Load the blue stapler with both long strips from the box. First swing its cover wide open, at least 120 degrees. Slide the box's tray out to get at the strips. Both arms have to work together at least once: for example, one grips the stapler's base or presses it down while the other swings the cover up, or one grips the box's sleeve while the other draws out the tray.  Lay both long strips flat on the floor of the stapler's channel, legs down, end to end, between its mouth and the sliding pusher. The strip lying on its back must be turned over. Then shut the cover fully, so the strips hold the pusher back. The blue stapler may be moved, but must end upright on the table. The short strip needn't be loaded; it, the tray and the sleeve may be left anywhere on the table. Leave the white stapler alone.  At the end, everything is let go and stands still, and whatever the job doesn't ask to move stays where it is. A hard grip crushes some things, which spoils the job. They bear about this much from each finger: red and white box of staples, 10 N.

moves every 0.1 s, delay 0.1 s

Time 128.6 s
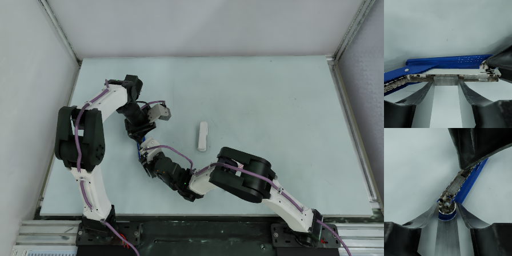C559 R448734357429523566568501573026 L444731375525597496526489404033

L500503500
L500502500
L500502500
L500502499
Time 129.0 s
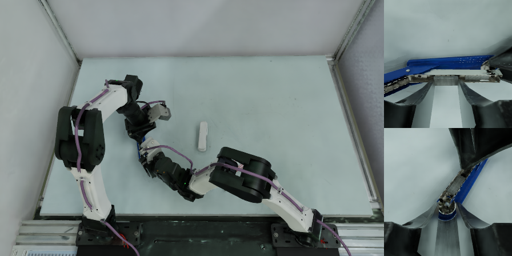C559 R448734357429523566568501573026 L444731376525597497526490404033

L500502499
L500502499
L500502499
L500502499
L500502499
L500502499
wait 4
L502500499
L503500499499501500500
L504500499
L504500499
L504500499
L503500499
L503500499
L503500499
L503500499
L503500499
L502500500
L502500500
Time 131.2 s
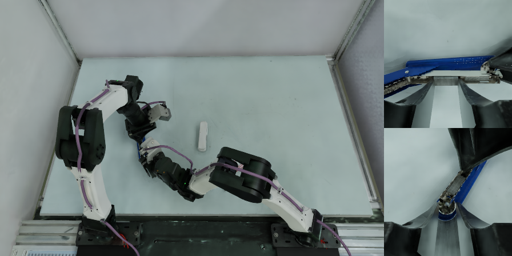C559 R448734357429523566568501573026 L444732375525597496526489404033

hold
hold
hold
hold
hold
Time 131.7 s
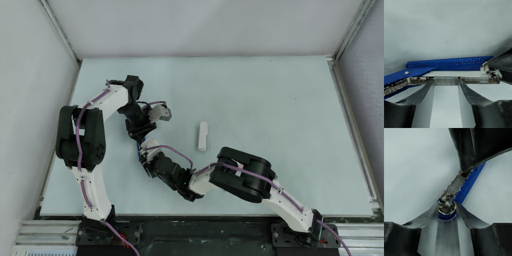C559 R448734357429523566568501573026 L444732375525597495526489404033

hold
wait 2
L501500500
L501500500501500500514
hold
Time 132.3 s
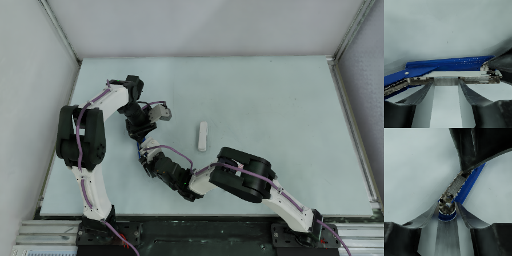C559 R448734357429523566568501573026 L444732375524597495525489404033

L500500500500500500508
hold
L498499500
L498498501
